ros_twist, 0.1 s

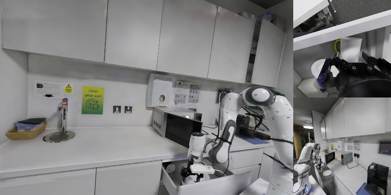R 341 289 -128, 0 0 -100, 42 91 0, 88. Camera -119 958 480, 86 -50 -9, -49 -87 10

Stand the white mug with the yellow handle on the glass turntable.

twist: {linear: {x: -0.011, y: 0.004, z: -0.037}, angular: {x: 0.00, y: 0.00, z: 0.00}}
gripper: {position: 0.088}
